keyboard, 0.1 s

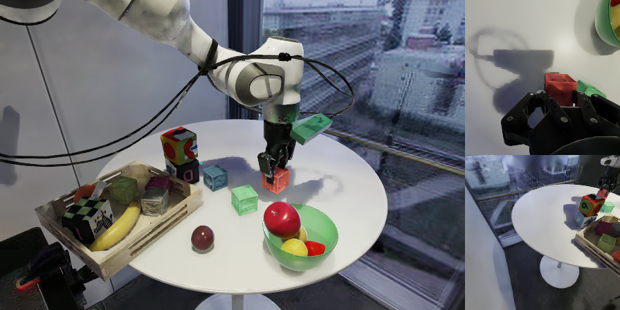R 115 406 623, 2 100 0, -68 2 -74, 46. Camera 483, 0 48 88, 100 0 0

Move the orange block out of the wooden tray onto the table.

> f1 x40
